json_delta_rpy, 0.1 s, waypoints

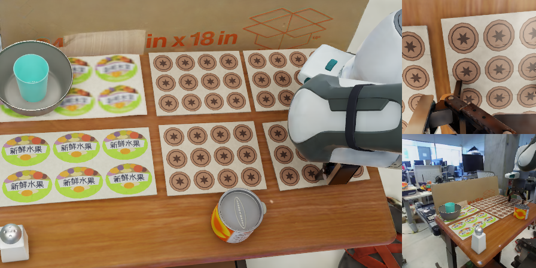R 546 -184 2, 1 1 -100, -100 -7 -1, 88. Camera 159 196 861, 43 -20 -88, -8 -98 19

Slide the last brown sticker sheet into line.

{"arm": {"position": {"x": 3.2, "y": 0.8, "z": -14.6}, "rotation": {"roll": 0.4, "pitch": 1.5, "yaw": 1.0}}}
